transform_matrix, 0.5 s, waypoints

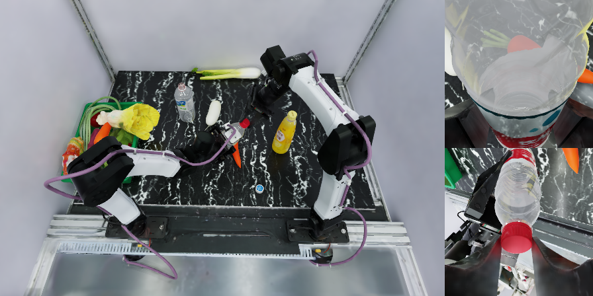R 302 -59 236, 3 52 -85, -18 -84 -52, 30. L 294 19 100, 70 -56 -44, -71 -60 -36, 54. Camera -198 8 884, 52 1 -85, 2 -100 0
right matrix: 0.983 -0.183 0.031 0.302 -0.172 -0.836 0.521 -0.059 -0.070 -0.517 -0.853 0.236; gripper: 0.030
left matrix: 0.062 -0.711 0.700 0.294 -0.566 -0.603 -0.563 0.019 0.822 -0.361 -0.440 0.100; gripper: 0.054

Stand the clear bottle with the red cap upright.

right matrix: 0.989 -0.137 -0.048 0.302 -0.091 -0.838 0.538 -0.057 -0.114 -0.528 -0.841 0.236; gripper: 0.000
left matrix: 0.057 -0.717 0.695 0.294 -0.566 -0.597 -0.569 0.016 0.822 -0.361 -0.440 0.102; gripper: 0.013
